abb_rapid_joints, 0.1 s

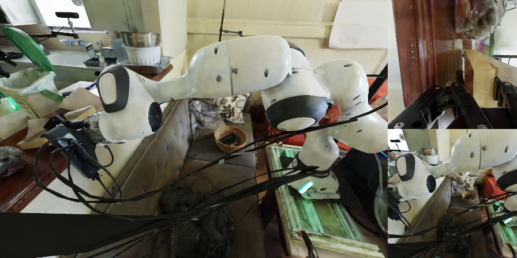R joints 37 50 -38 -62 -115 186 -122, 870 276 672, 95 12 -30, 31 -2 95, 34. Camera 397 518 980, 16 -77 -62, -98 -21 1
MoveAbsJ [37.5,49.5,-38.4,-61.9,-115.1,186.0,-122.3], vmax, fine, tool0;
g_MoveTo 34.3;

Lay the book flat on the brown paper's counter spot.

MoveAbsJ [39.9,45.0,-35.8,-68.2,-122.1,181.9,-117.4], vmax, fine, tool0;
g_MoveTo 33.8;
